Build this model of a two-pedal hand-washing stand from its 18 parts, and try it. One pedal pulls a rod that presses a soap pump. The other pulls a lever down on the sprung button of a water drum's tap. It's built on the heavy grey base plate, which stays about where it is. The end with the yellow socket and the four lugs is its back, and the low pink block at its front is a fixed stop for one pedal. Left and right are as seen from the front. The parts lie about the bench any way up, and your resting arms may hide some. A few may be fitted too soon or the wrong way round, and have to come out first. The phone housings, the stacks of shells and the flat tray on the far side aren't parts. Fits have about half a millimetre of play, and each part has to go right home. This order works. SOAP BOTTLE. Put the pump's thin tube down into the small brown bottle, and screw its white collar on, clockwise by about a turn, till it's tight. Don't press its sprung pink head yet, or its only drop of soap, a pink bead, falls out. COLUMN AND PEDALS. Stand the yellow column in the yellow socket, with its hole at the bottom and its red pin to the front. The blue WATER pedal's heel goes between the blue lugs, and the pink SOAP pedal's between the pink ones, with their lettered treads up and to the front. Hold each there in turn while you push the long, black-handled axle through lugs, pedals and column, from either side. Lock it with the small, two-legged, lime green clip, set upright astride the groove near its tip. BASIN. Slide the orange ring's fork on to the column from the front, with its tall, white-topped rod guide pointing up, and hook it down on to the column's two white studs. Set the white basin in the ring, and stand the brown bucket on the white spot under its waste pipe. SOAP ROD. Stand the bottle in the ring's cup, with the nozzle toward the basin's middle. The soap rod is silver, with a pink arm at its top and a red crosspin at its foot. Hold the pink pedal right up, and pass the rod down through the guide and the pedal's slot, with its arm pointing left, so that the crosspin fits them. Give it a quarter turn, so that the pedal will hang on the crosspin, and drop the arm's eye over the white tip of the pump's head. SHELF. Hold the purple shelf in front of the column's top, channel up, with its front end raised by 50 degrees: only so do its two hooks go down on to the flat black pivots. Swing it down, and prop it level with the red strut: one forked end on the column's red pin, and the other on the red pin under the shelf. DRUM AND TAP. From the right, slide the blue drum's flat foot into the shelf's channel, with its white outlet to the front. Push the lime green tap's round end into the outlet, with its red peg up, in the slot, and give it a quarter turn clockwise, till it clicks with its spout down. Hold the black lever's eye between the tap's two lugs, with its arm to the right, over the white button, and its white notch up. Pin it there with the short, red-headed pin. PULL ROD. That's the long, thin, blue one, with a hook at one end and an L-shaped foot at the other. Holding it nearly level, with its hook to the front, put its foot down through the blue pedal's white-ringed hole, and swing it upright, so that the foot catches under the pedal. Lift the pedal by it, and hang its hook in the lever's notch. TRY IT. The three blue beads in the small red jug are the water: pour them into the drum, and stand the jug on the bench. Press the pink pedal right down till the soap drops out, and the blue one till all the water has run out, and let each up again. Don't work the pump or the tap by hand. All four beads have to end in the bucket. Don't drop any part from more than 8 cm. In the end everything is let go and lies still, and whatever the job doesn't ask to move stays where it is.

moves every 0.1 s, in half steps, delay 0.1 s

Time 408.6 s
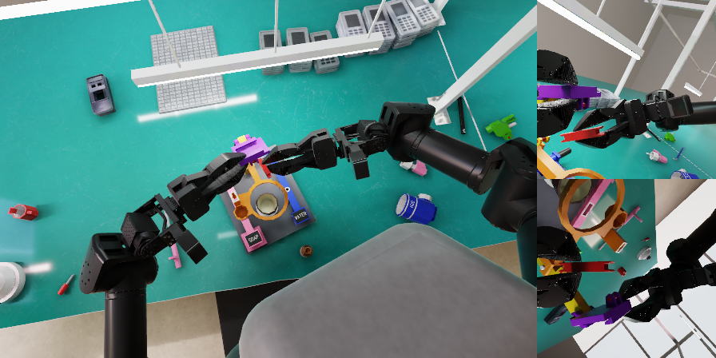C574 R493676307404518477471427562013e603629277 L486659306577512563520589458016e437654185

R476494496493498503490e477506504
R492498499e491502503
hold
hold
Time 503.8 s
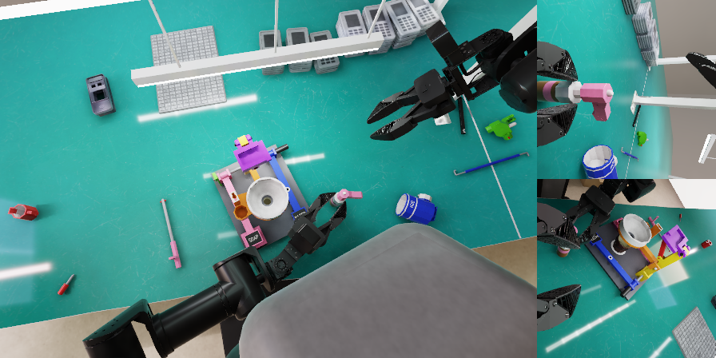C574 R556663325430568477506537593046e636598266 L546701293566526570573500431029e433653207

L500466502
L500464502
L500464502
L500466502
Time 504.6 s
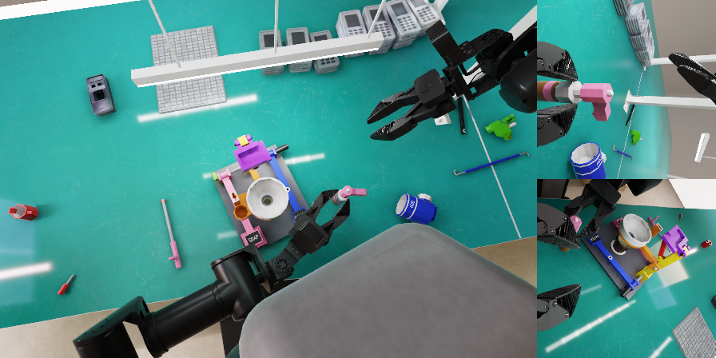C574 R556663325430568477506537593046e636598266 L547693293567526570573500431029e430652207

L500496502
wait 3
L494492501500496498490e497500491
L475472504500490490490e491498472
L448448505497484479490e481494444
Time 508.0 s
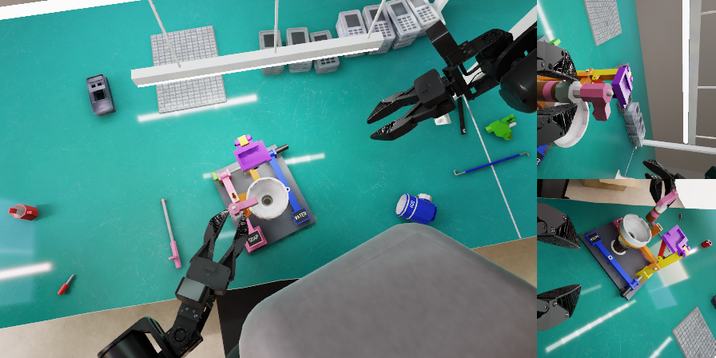C574 R556663325430568477506537593046e636598266 L481670279531525592595502468029e403616167

L503506507
L503506507
L501502504
L501502504
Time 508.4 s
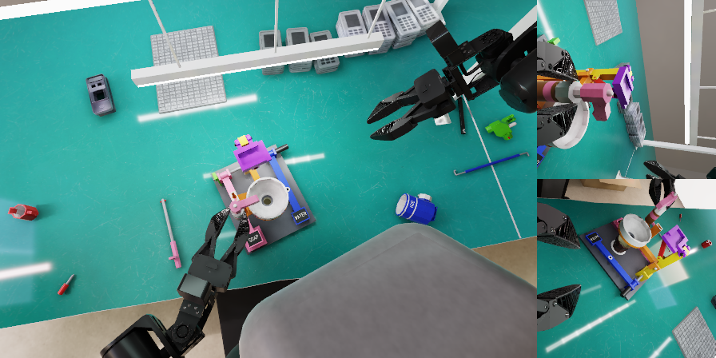C574 R556663325430568477506537593046e636598266 L481671280531525592595502468029e405618166

L501504504
L503506507
L503506507
L503506507
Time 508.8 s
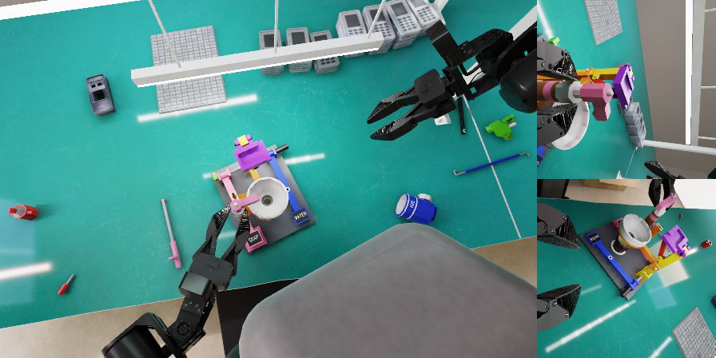C574 R556663325430568477506537593046e636598266 L481671281531525592595502468029e405619166

L503506507
L503504507
L501502504
hold
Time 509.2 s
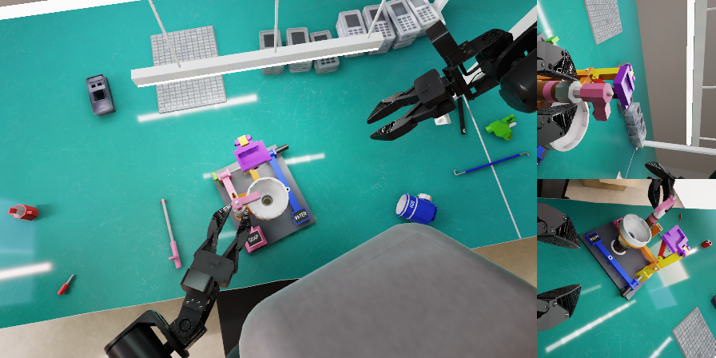C574 R556663325430568477506537593046e636598266 L482672282531525592595502468029e406621166

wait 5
L500506500
L500510500
L500512500
L500510500
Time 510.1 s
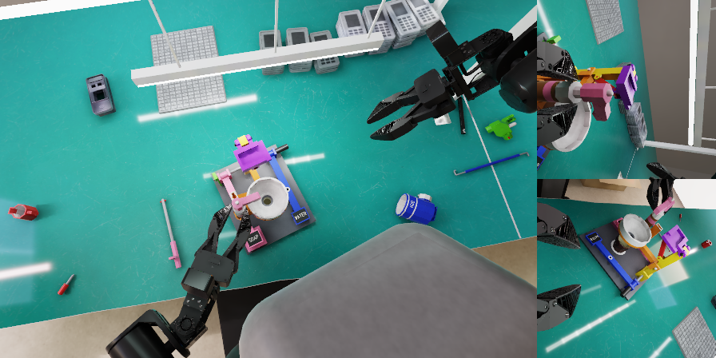C574 R556663325430568477506537593046e636598266 L482674282531525592595501468029e407622166

L500510500
L500508500
L500508500
L500508500
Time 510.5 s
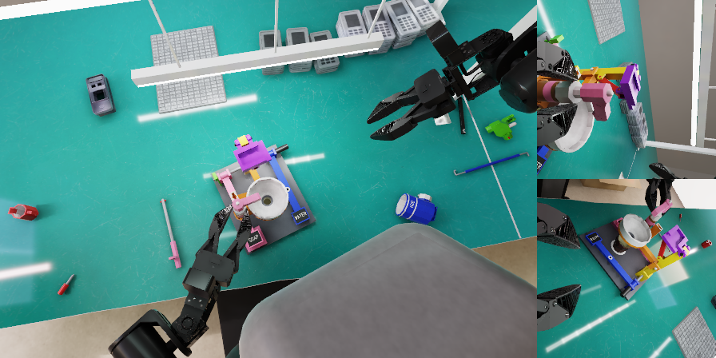C574 R556663325430568477506537593046e636598266 L482676282531525592595501468029e408623166

L500508500
L500506500
L500506500
L500506500
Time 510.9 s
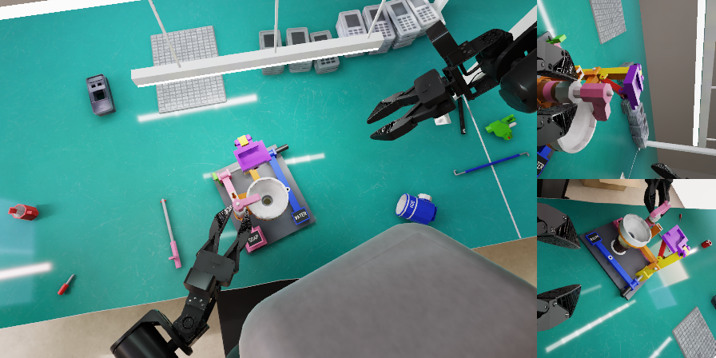C574 R556663325430568477506537593046e636598266 L482677282531525592595501468029e409624166

L500508500
L500508500
L500508502
L500506502
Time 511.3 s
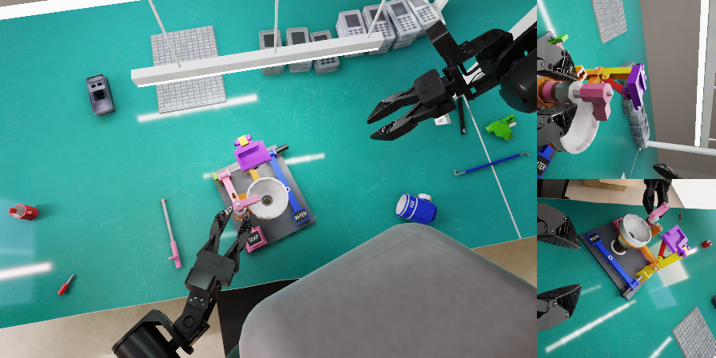C574 R556663325430568477506537593046e636598266 L482679282531525592595501468029e409625165

L500504500
hold
hold
hold
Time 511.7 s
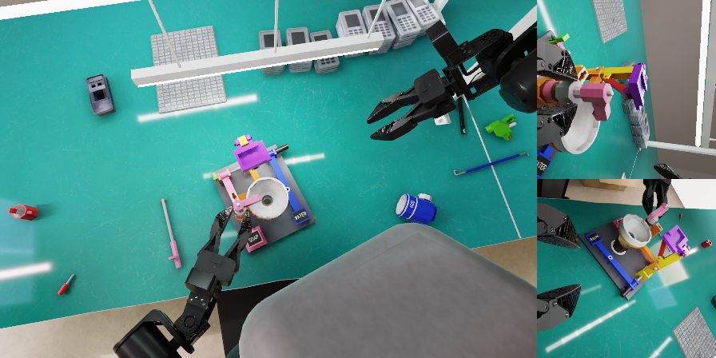C574 R556663325430568477506537593046e636598266 L482679282531525592595501468029e410625165

hold
L500500500500500500525
L500500500500500500525
L500500500500500500522
L500500500500500500510
hold
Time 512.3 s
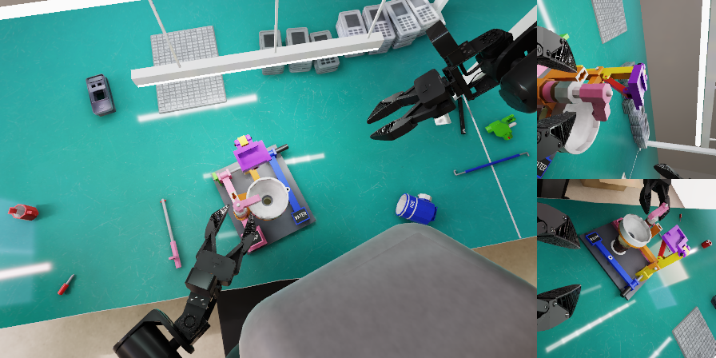C574 R556663325430568477506537593046e636598266 L482679282531525592595501468051e410625165

hold
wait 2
L493496483e490484496
L482488452e473454491
L484488442e469446493
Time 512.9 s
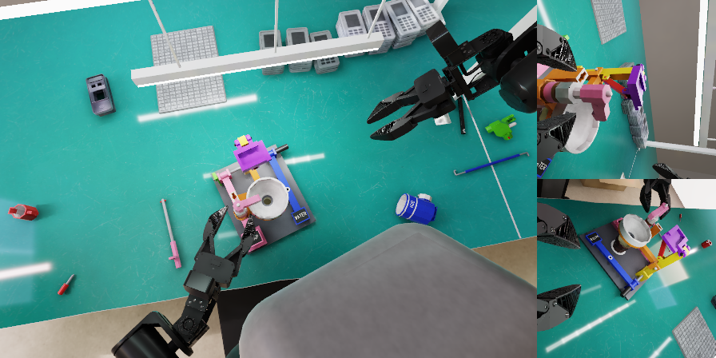C574 R556663325430568477506537593046e636598266 L481678280531524592595501468053e409623165

L494496464e482470497
L500500490
hold
hold
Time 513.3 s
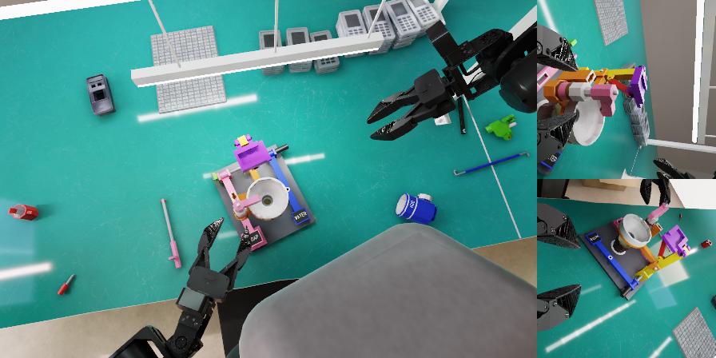C574 R556663325430568477506537593046e636598266 L479677274531525592595501468053e405617165

hold
L499502504499506504500e490492508
L498508514495520515500e470476531
L493516527489540529500e445452561
L488512532485554538500e432426590
L483508526480562547500e433404608
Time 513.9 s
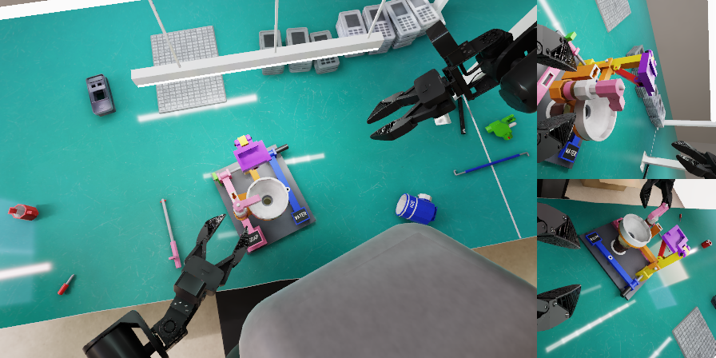C574 R556663325430568477506537593046e636598266 L479681276545537581585510449053e399610173

L481502507475566550500e444386614
L473490489473562550500e463378611
L464488473473552548500e482386590
L473486469475540536500e496410572
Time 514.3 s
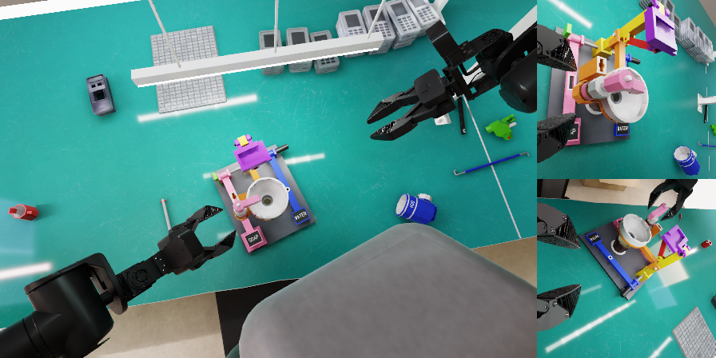C574 R556663325430568477506537593046e636598266 L474683274556569547549518415053e389589194

L481488479486524524500e502442545
L491494494496510511500e501476518
hold
hold
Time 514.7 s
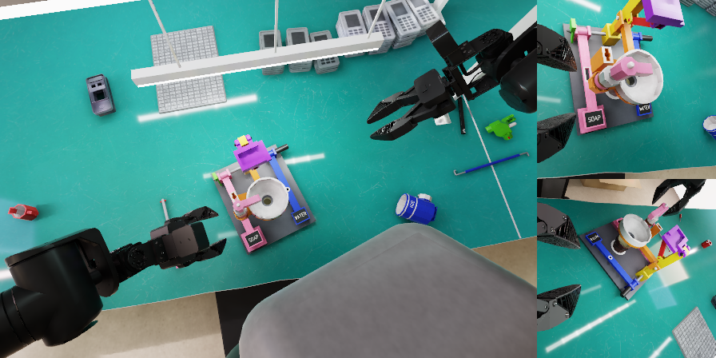C574 R556663325430568477506537593046e636598266 L471681271551580532533516407053e388579202

hold
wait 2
L498500498e499502496
L496500501500502498500e500506490
L493498507503504496500e499510482
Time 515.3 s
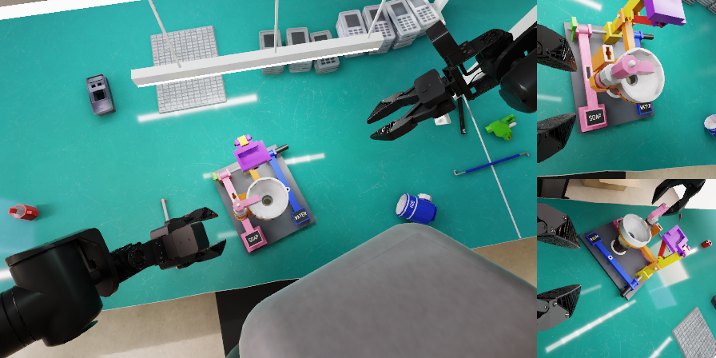C574 R556663325430568477506537593046e636598266 L471682270551580531532516407053e388579202

L490500508503504496500e498518475
L490500508503506494500e499526471
L493500507503510494500e499532469
L495504503503514494500e501542470
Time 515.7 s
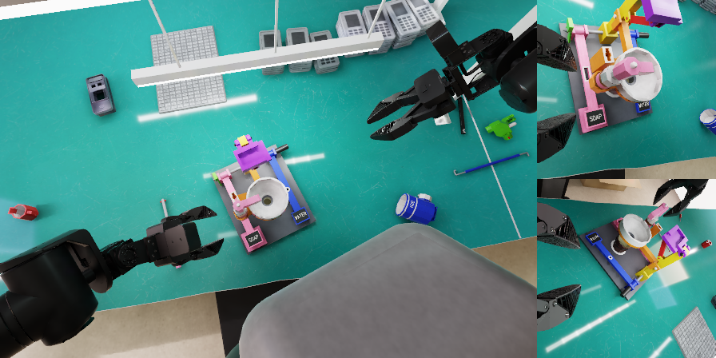C574 R556663325430568477506537593046e636598266 L470682271555578529527516405053e388583197

L502508498503520494500e502550474
L510516492501524494500e505558481
L519522485501530496500e508564489
L526526478500536500500e510568502
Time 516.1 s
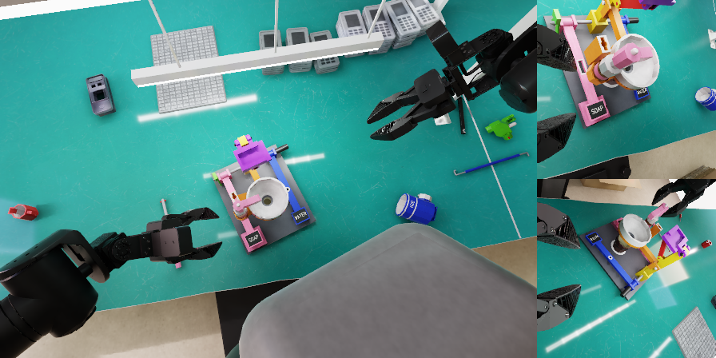C574 R556663325430568477506537593046e636598266 L471684269562576520511516402053e389593193

L529532473500542502500e514570515
L530540469499548506500e515568529
L524546466498554512500e517564543
L514550464499558520500e518558558
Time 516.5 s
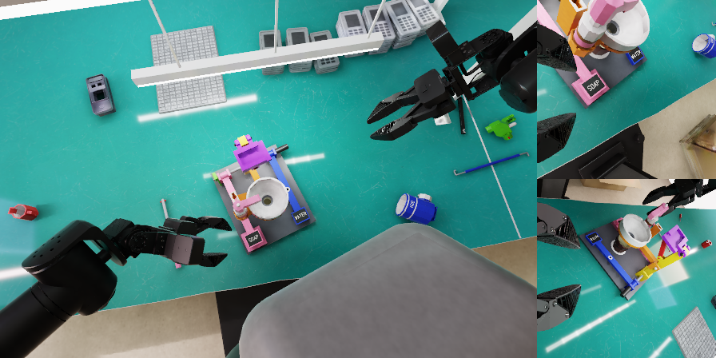C574 R556663325430568477506537593046e636598266 L475692262561579498478514404053e392607197

L499552469500562526500e521548569
L481550479498564532500e523538577
L459548493501562539500e524526583
L440540508503560543500e522514583
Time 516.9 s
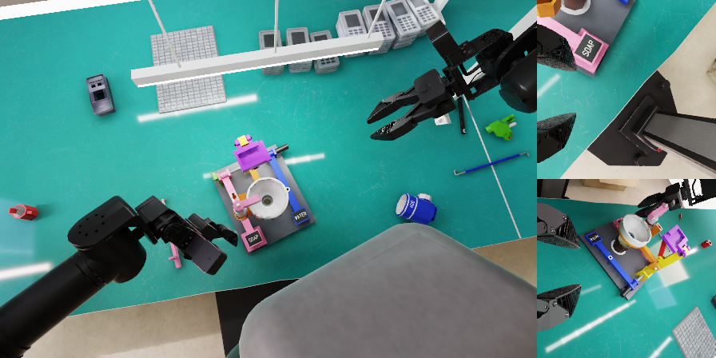C574 R556663325430568477506537593046e636598266 L472703255536590474436503423053e396616210

L421530521504558549500e525502581
L413518536505552552500e523494579
L409504547508546550500e522486573
L410490553508540548500e519480564
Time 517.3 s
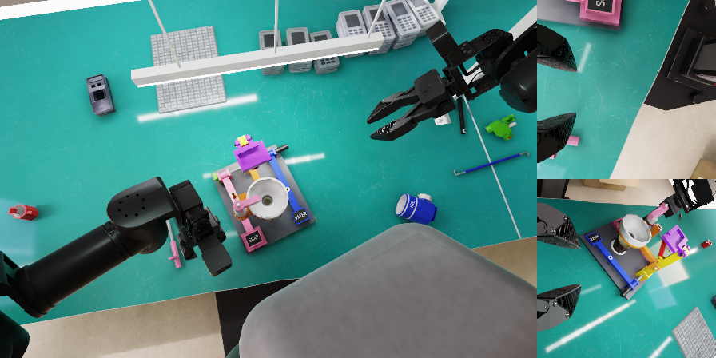C574 R556663325430568477506537593046e636598266 L455708259490595471414477454053e400616225

L417482555507534544500e519480556
L432478551506526538500e517482545
L450480540505520529500e513484533
L471486525505512517500e507490519
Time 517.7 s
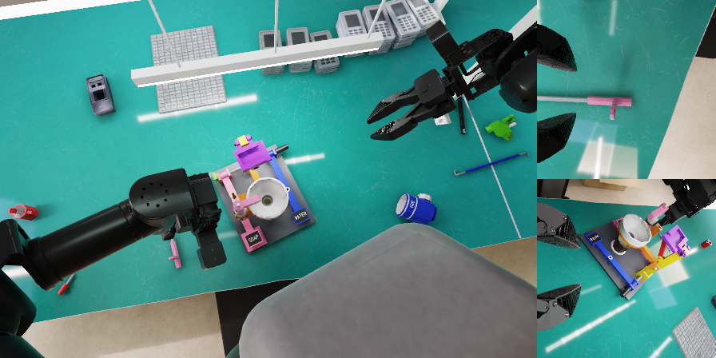C574 R556663325430568477506537593046e636598266 L439705269458588480416454471053e403613235

L488494510503504507500e501494506
L497498504
hold
hold
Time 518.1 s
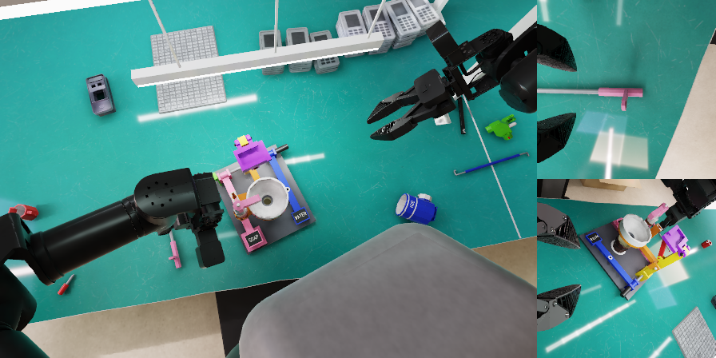C574 R556663325430568477506537593046e636598266 L437704271453587483418450473053e404612237

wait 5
L494506499500500500463
L490514498500500500463
L489520496500500500472
L489522492498500500489e498484510
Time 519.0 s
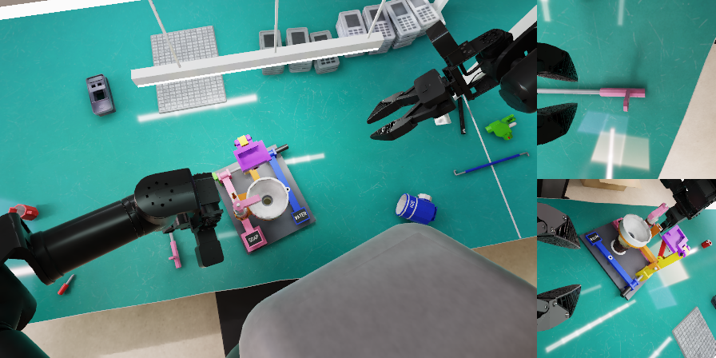C574 R556663325430568477506537593046e636598266 L436705272453587484418450473023e404612237

L489522492e500480512
L484518497
L487522496
L487526494
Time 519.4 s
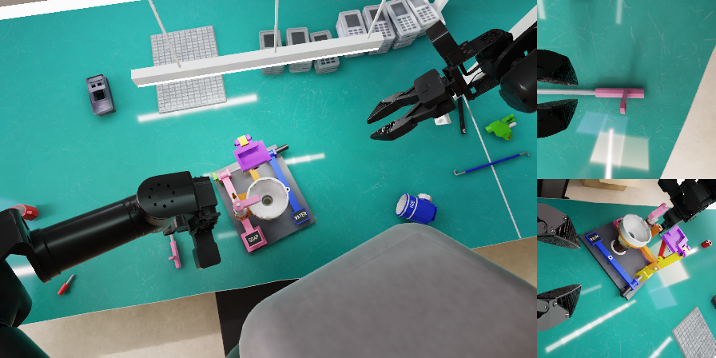C574 R556663325430568477506537593046e636598266 L434709271453587483418450473016e404610238

L487526492
L487524492e501490508
L489520492e500486510
L489514496
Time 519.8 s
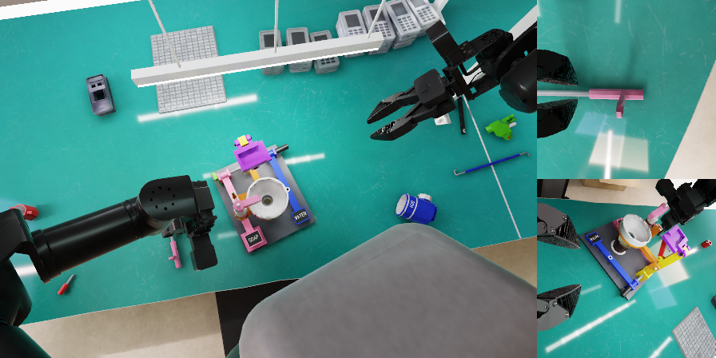C574 R556663325430568477506537593046e636598266 L432714270453587483418450473016e404610239

L494508497500500500484
L498504500500500500484
L500502500500500500490
L500502500500500500494
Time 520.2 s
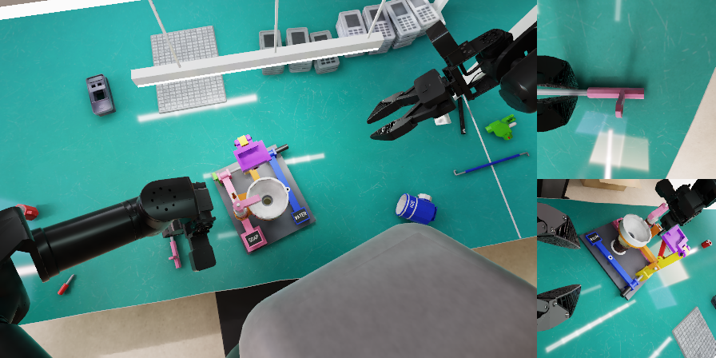C574 R556663325430568477506537593046e636598266 L431715269453587483418450473007e404609239

L500502500500500500494
L500502500500500500494
L500490500
L500476500
L500468500
L500468502
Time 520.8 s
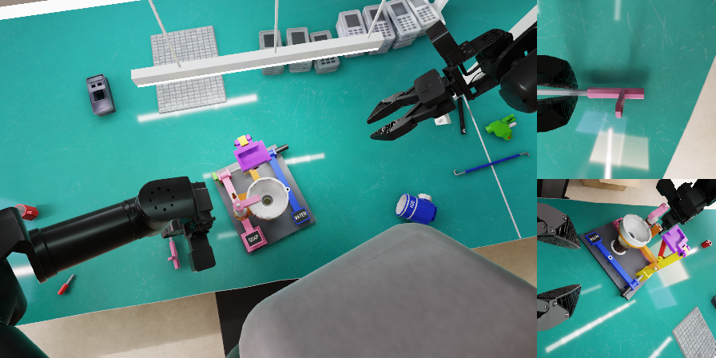C574 R556663325430568477506537593046e636598266 L431713269452586483418450473008e404608239

L500468502e491470505
L502468502e493466507
L499480504
L500494500
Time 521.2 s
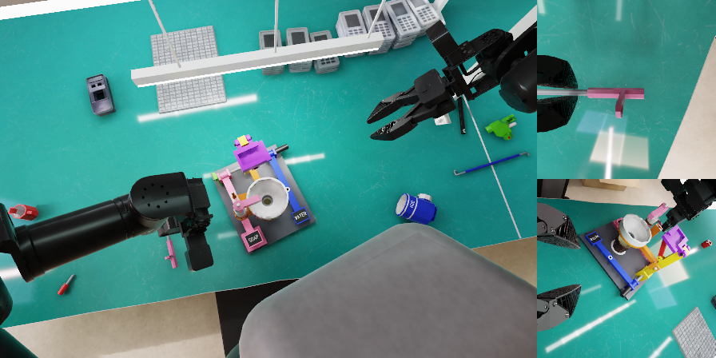C574 R556663325430568477506537593046e636598266 L431707270453587483418450473008e402604239

hold
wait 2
L495498503509494485493
L492496509515486472493
L481492517515484474493
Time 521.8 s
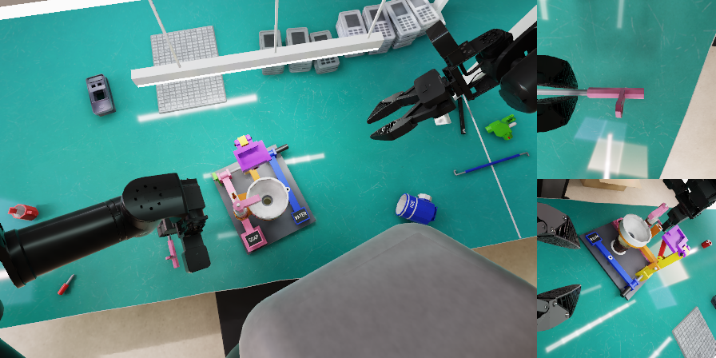C574 R556663325430568477506537593046e636598266 L431707270460590485415457469008e400602236

L480492523514488478493
L480492523514490480493
L476492522511490484493
L476492524511490484493
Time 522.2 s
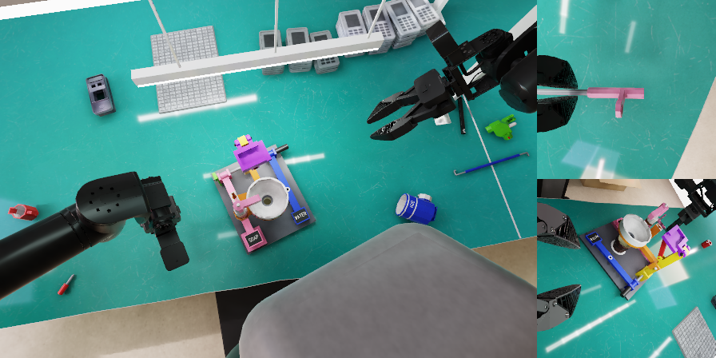C574 R556663325430568477506537593046e636598266 L428706273476597491412475459007e394598226

L477494525511490484493
L478494521508492487493
L480496521508492487493
L482498521509492485493
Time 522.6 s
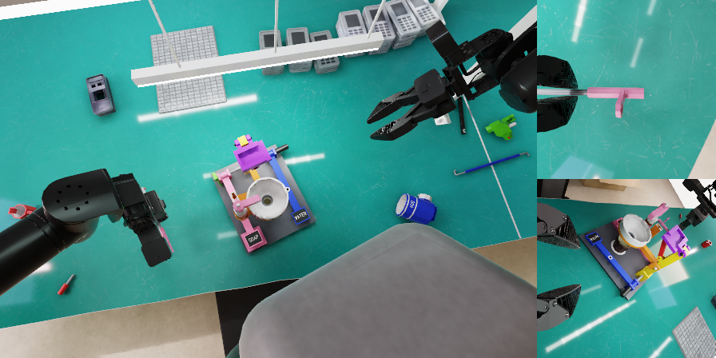C574 R556663325430568477506537593046e636598266 L424705278488599497413488452007e392596220

L479498519506492487493
L481498517506494489493
L485496518508494491494
L490498510505496495493
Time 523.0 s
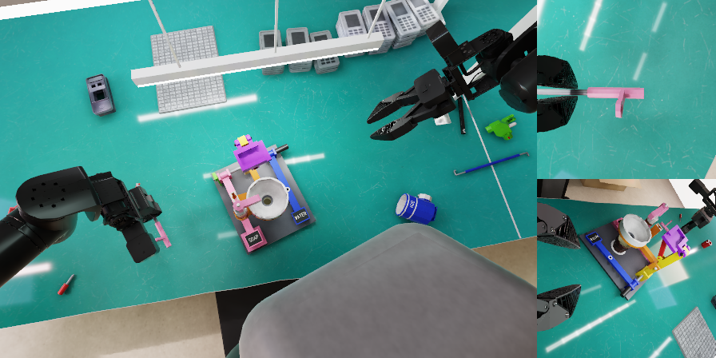C574 R556663325430568477506537593046e636598266 L421705281497600500414497448007e391595217

L490500508503496492494
L490502510506496491494
L486502512506494491494
L490502508505496493494
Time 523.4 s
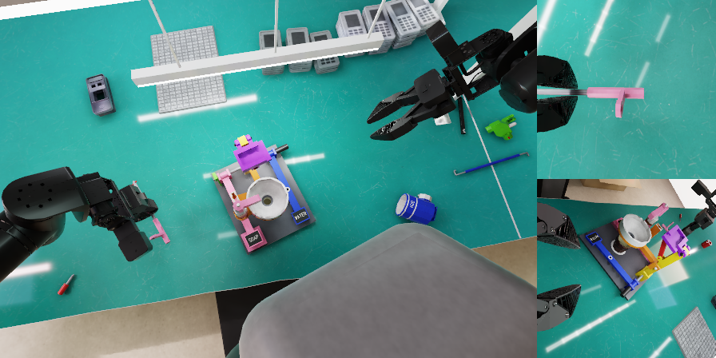C574 R556663325430568477506537593046e636598266 L419705283503600505416505445007e390595215

L491502507503496492494
L493504505503496492494
L491504507503496494494
L493502505503496494494
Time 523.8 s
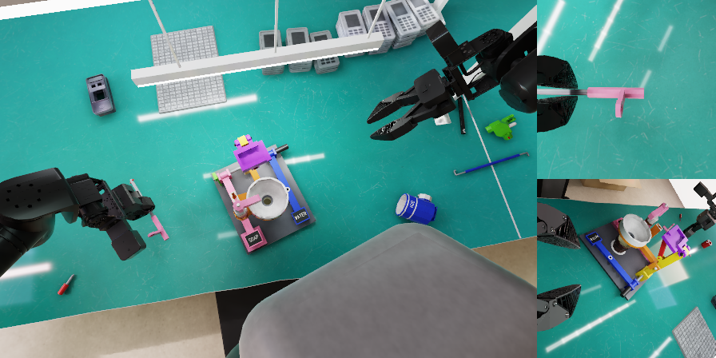C574 R556663325430568477506537593046e636598266 L418706285508599508418511443007e390594214

L495502503
L498504500503498496494
L500506502503498494494
L496508501503496492494
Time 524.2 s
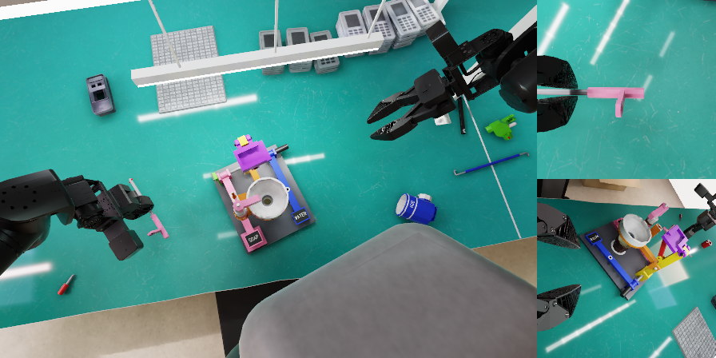C574 R556663325430568477506537593046e636598266 L417706286512599510420515442007e390595213

L496508501503496492494
L494508499503496492494
L496508499503496492494
L494508499503496494494
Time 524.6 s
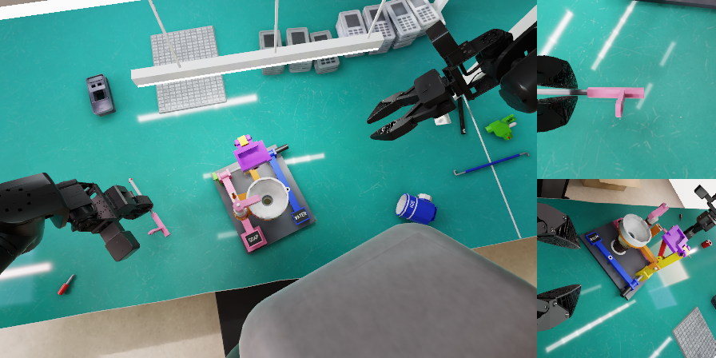C574 R556663325430568477506537593046e636598266 L417707286517598514423522440007e390595212

L496508499503498494494
L496508499503498494494
L496506497
L497504495
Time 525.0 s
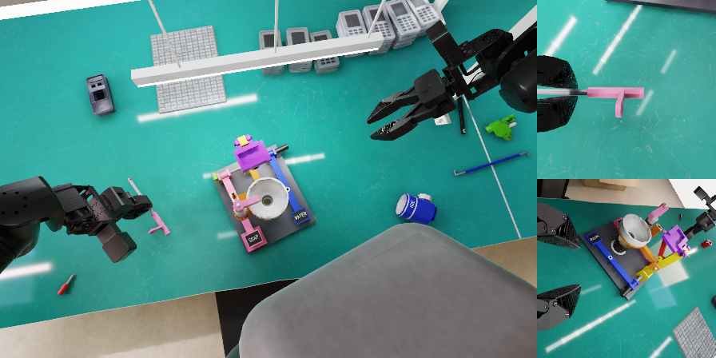C574 R556663325430568477506537593046e636598266 L416708287520596517425526439007e390595212

L501502496
L501502496
hold
hold
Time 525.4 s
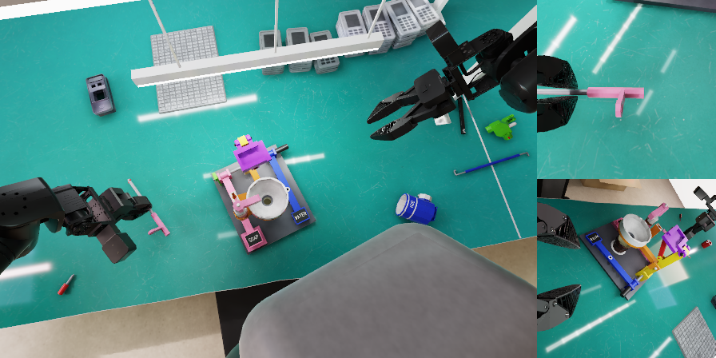C574 R556663325430568477506537593046e636598266 L416709287521596516425526439007e390595212

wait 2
L500506500
L500510500
L498512500
L500512502
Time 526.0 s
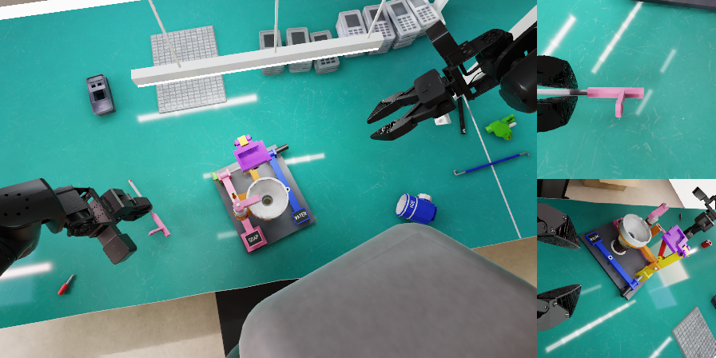C574 R556663325430568477506537593046e636598266 L416710286521596516425526439007e390596212

L500510502
L500508502
L500508502
L500508502
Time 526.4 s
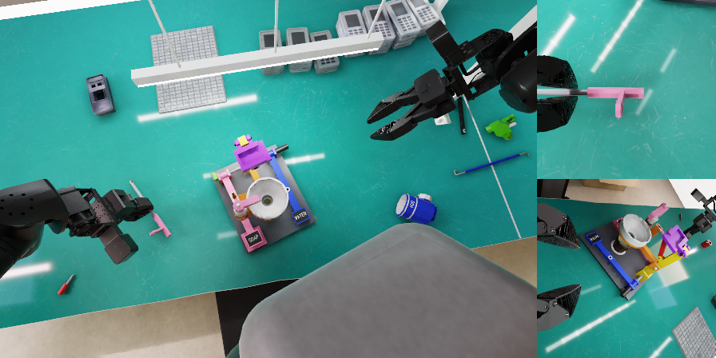C574 R556663325430568477506537593046e636598266 L416712286521596516425526439007e390596213

L500506500
L498506502
L500508502
L500510502
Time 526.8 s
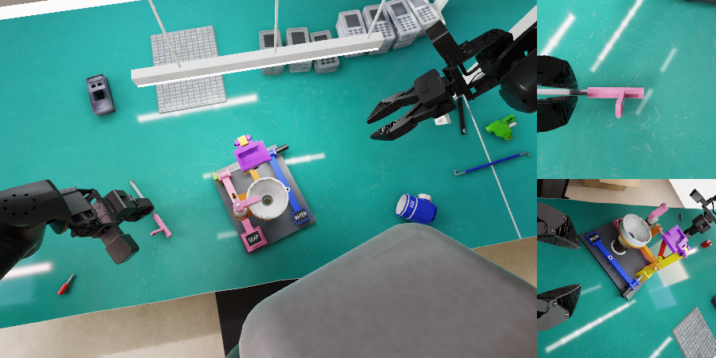C574 R556663325430568477506537593046e636598266 L416713286521596516425526439007e390597213

L500510500
L500508502
L500508502
L500506502
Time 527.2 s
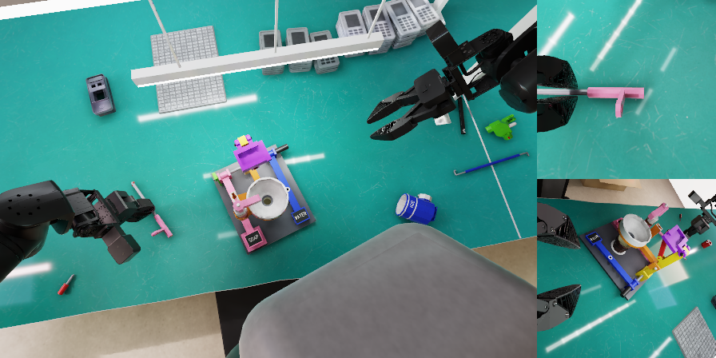C574 R556663325430568477506537593046e636598266 L416714286521596516425526439007e391597214

L500504500
hold
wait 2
L500500502500500500525
L500500500500500500525
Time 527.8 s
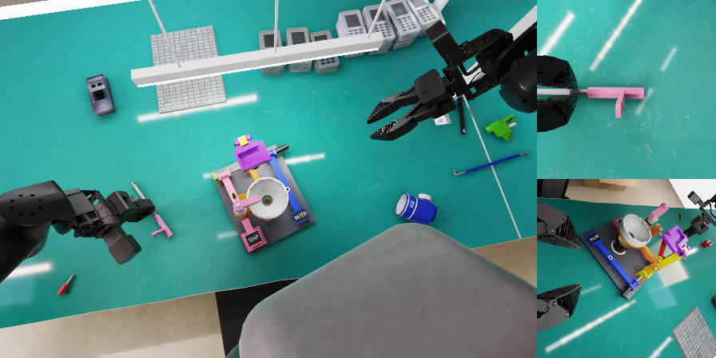C574 R556663325430568477506537593046e636598266 L416715286521596516425526439007e391597214

L498500500500500500521
L500500498500500500509
L496488497
L495476495
